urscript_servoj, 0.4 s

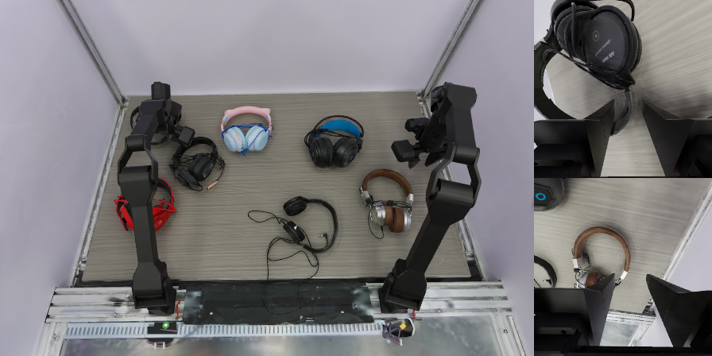R joints -16 118 109 -87 2 -25, 352 -414 139, -12 0 -99, 16 -99 -2, 45. L joints 4 141 117 -43 -9 26, 563 374 26, 38 19 -91, -29 -91 -31, 37. Camera -171 9 960, 51 2 -86, 0 -100 -2
servoj([-0.2833, 2.0608, 1.9000, -1.5217, 0.0285, -0.4426]) # right
rq_move(121) # right
servoj([0.0711, 2.4606, 2.0433, -0.7472, -0.1597, 0.4615]) # left
rq_move(145) # left

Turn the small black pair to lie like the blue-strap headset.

rq_move(122) # right
servoj([0.0697, 2.4644, 2.0377, -0.7356, -0.1623, 0.4618]) # left
rq_move(255) # left
